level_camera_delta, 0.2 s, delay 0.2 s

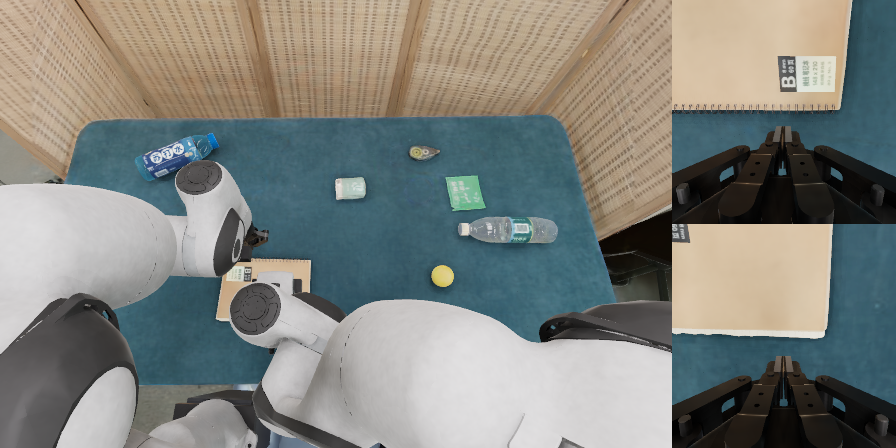R -103 811 77, 0 100 1, 100 0 0, 1. L -201 812 269, 0 100 0, -100 0 2, 1. Camera 875, 1 93 37, 100 -1 0

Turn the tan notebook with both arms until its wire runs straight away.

R493534502499503500499 L496532501500500501499
